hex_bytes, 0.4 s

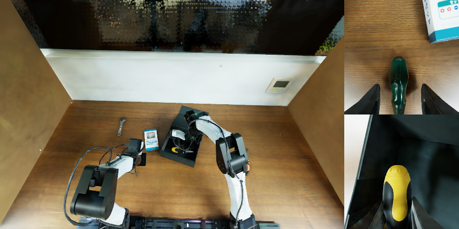R 57 834 415, -46 85 -26, 7 32 94, 29. L -174 881 379, -1 91 42, 100 1 0, 43. Camera 901, 1 78 62, 100 -2 0

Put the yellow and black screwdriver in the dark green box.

77D8689127F4809802FFF7F480581E80080080095A
